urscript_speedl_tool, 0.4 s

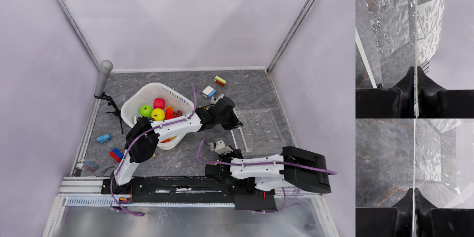R 270 796 270, 34 37 87, 66 -75 6, 2. L 268 698 365, 74 58 34, 60 -80 5, 2. Camera 853, -3 87 50, 100 3 0

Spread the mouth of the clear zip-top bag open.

speedl(in_tool([0.001, 0.001, 0.001, 0.00, -0.01, 0.02]), a=5) # right
rq_move(255) # right
speedl(in_tool([0.001, 0.001, 0.001, -0.01, 0.00, -0.02]), a=5) # left
rq_move(255) # left
